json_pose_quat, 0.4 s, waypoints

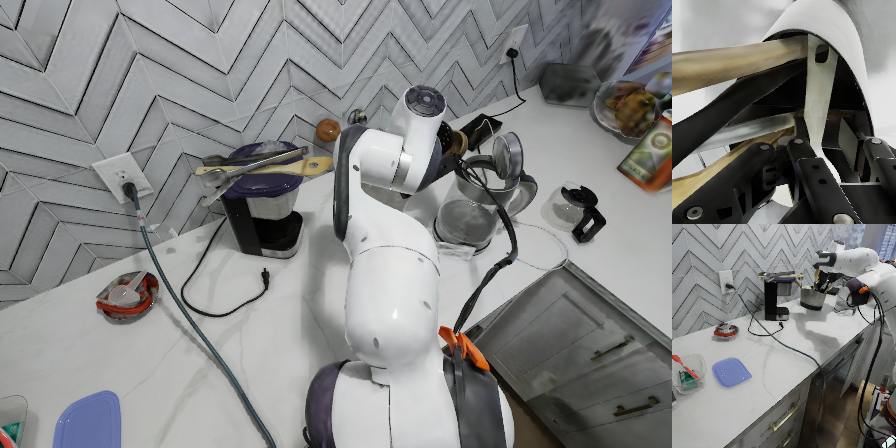R 644 -596 158, 35 -26 -90, 16 96 -21, 29. Camera 230 -74 761, 48 -40 -78, -64 -77 0
{"arm": {"position": [0.644, -0.596, 0.158], "rotation": [0.186, 0.061, 0.973, -0.122], "gripper": 0.029}}

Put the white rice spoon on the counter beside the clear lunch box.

{"arm": {"position": [0.649, -0.604, 0.135], "rotation": [0.177, 0.074, 0.972, -0.133], "gripper": 0.030}}
